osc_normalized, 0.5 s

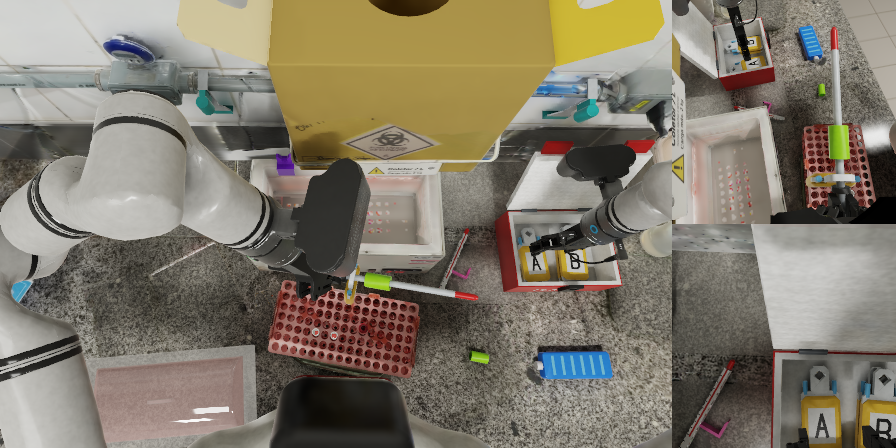R 332 -391 95, 0 0 -100, 9 -100 0, 55. L 246 9 295, -8 -39 -92, -98 20 0, 8. Camera 149 5 845, 29 0 -96, 1 -100 0

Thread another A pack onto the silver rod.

[-0.011, 0.013, -0.340, 0.000, 0.006, -0.017, -0.82, 0.000, 0.000, 0.000, 0.000, 0.000, 0.000, 1.00]
